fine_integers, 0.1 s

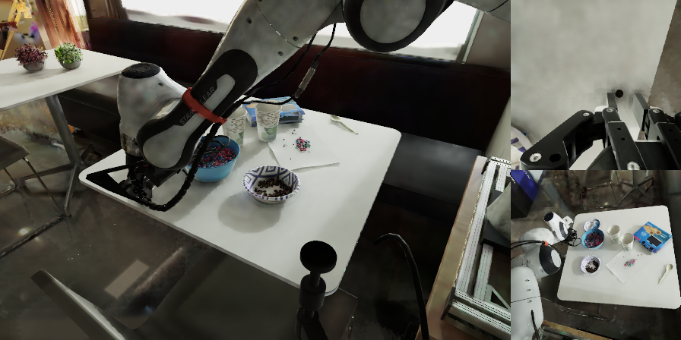R 742 304 14, 24 3 -97, -13 99 0, 24. Camera 147 624 525, 49 -65 -57, -80 -60 0
74235,30378,1395,-1914,28891,235,2419

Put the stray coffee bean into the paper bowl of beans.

73667,29919,1720,-1987,28752,255,2402
